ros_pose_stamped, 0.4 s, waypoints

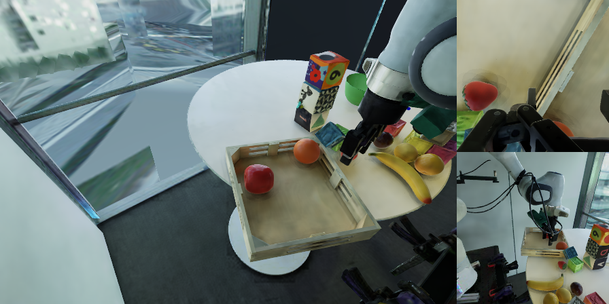R 456 3 121, -2 2 -100, -6 100 2, 61. Camera 322 446 498, 58 -39 -72, -55 -83 0
pose: {position: {x: 0.4562, y: 0.0025, z: 0.1206}, orientation: {x: 0.031, y: -0.999, z: -0.010, w: 0.010}}
gripper: {position: 0.0614}

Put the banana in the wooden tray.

pose: {position: {x: 0.3427, y: -0.1550, z: 0.1045}, orientation: {x: -0.246, y: -0.969, z: -0.003, w: 0.001}}
gripper: {position: 0.0622}
